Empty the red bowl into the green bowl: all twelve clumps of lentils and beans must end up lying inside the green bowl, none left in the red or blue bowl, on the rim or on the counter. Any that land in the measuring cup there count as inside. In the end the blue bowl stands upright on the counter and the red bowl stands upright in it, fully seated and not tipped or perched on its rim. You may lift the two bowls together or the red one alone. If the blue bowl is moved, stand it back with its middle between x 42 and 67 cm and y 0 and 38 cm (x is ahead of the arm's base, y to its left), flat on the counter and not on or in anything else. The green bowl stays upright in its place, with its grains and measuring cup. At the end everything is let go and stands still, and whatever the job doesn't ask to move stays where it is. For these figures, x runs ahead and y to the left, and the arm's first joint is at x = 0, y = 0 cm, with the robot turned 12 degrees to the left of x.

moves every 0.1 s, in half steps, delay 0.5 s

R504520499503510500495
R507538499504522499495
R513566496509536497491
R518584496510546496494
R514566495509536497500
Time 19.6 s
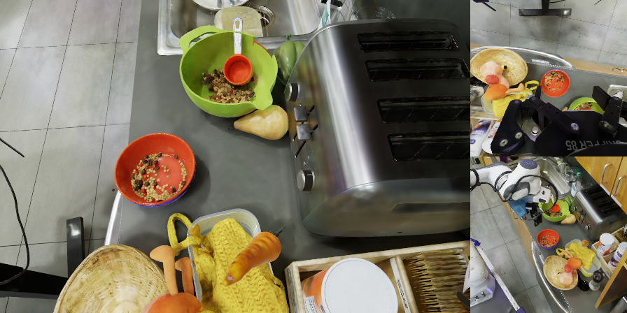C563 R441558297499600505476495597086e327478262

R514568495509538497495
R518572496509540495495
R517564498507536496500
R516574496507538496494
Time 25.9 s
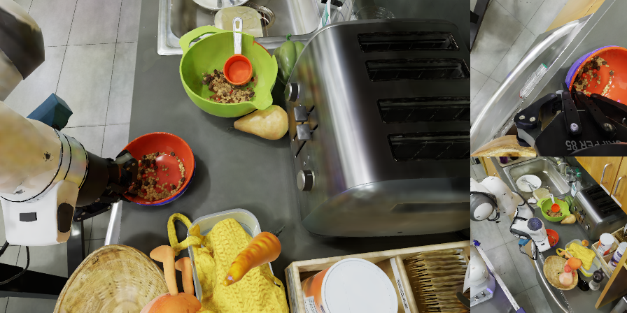C563 R455631296518597517568475569006e381477279

R542380524463480505494e430484479
R538404508470490501494e449488488
R526438495482500501494
R511472492490504501494
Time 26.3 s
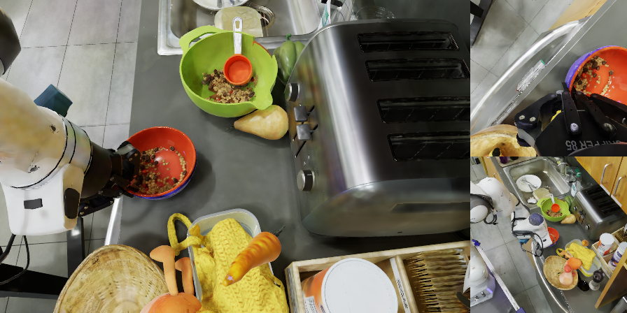C563 R457625299515598514562480576006e376476276

R506490492494506503494
R506494494496506501494
R506492497497506500494
R507492499
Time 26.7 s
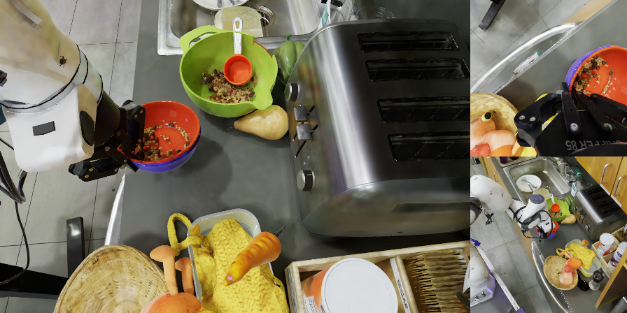C563 R462611303513599501553492585006e369474274

R506494500
R503496500
hold
hold
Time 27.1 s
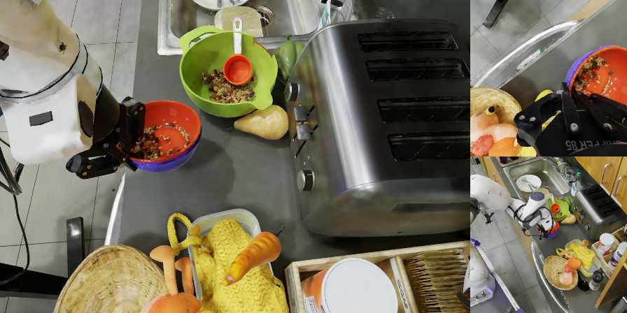C563 R462611302512599500553494584006e368473273

hold
hold
R524476516487492507494
R549452534474484511494
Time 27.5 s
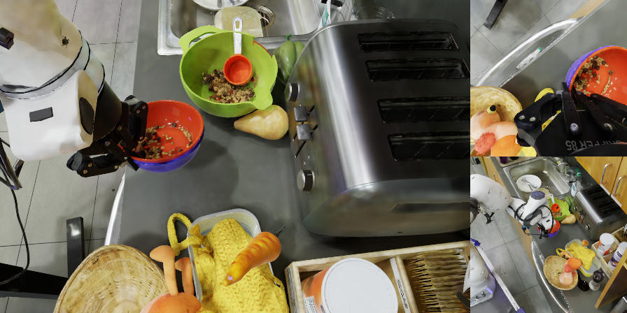C563 R463610302512599499555494583006e368473274

R578426553462482512494
R595414564456480509494
R598424570455480508494
R595440570452480507494
R588464571452480507494
R583480572452482507494
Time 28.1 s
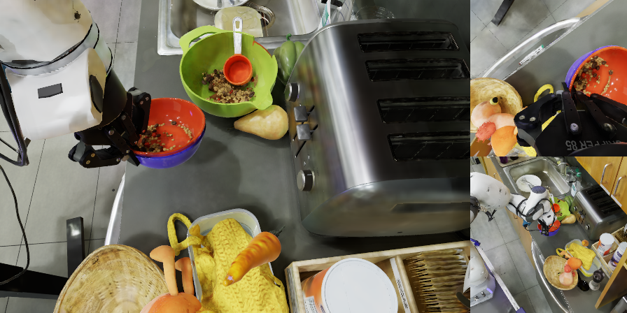C563 R466603303509599488550506587006e370474275

R576492574450482506494
R571498574450482506494
R561502572450480503494
R551502570450480503494
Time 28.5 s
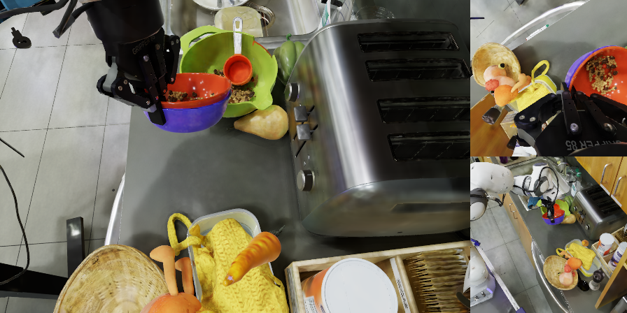C563 R478588311510593464540529587006e378477281

R538502569450480503494
R530502566449480502494
R523504567450480500494
R518506565449478499494
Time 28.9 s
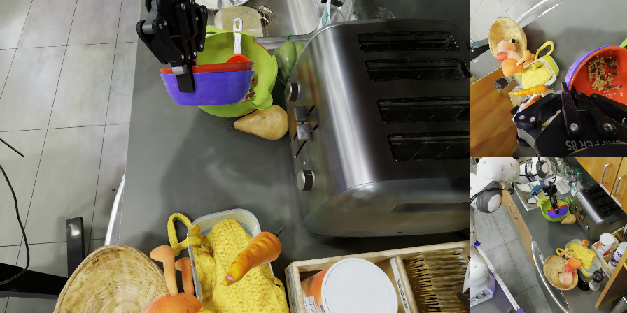C563 R487584318514582444533549580006e389483289

R513506565449478499494
R509506564448478498494
R504506562449478496494
R500506561448478495494
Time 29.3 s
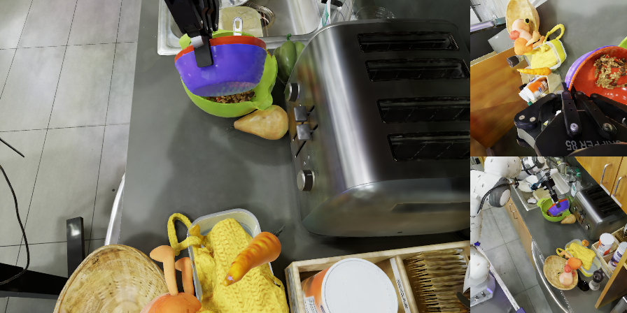C563 R492581326521564426527569568006e397491301

R499510545462484501494
R496512542465486501494
R498510538465486501494
R498508535465486501494
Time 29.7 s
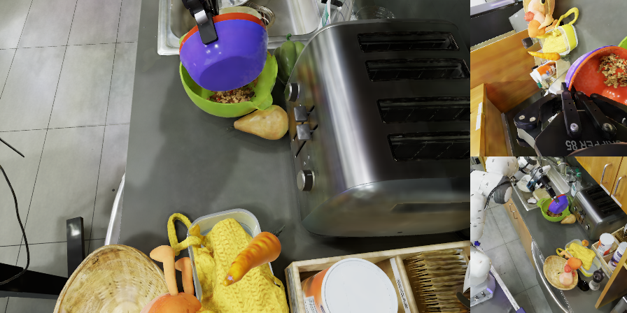C563 R493579334532542415526582551006e400500311

R497512528473490504494
R494514528476492504494
R495514527476494504494
R495512527476494504494
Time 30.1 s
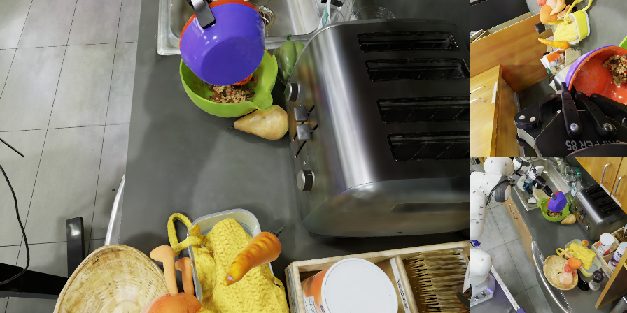C563 R492577341542521412529589535006e399507320

R494516528473492504494
R492518530473492504494
R492518524477494505494
R495518518483496508494
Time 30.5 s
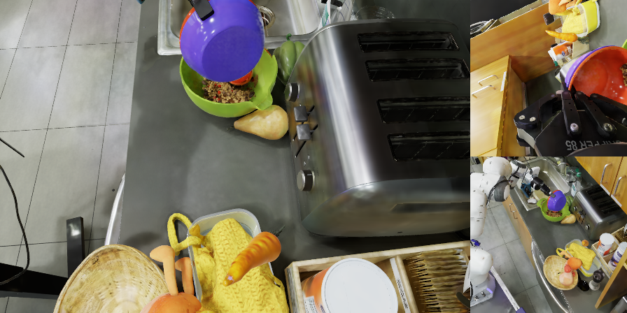C563 R491577344546510412532591527006e398511324

R498516513487498510494
R501512510490500510494
R500512508490500510494
R500514508491498511494
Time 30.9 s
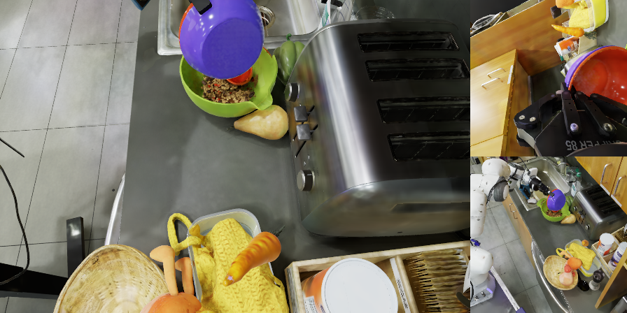C563 R491577346548502412534592520006e397514327

R498516510493498510494
R498514507496498507494
R500510506
R501506501
